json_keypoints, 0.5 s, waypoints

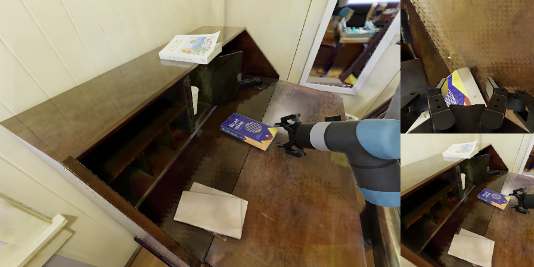R 421 -72 20, 61 -46 -64, -43 48 -76, 58. Camera 423 419 444, 42 -59 -69, -85 -52 -7
{"arm": {"points": [347.3, -16.0, 96.5, 437.7, -90.4, 49.7, 404.2, -53.0, -9.9]}}

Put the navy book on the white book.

{"arm": {"points": [362.5, -9.7, 94.1, 452.7, -83.8, 46.3, 418.8, -45.7, -13.0]}}
